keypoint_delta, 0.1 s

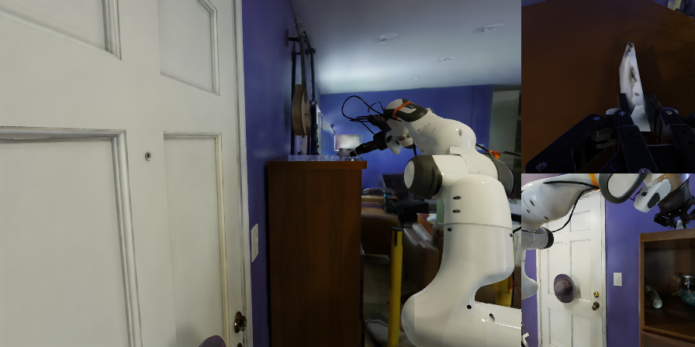R 415 87 1285, -64 42 64, 72 3 70, 21. Camera 106, 0 13 99, 100 3 0

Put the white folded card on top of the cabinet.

R500505498519499521488497490
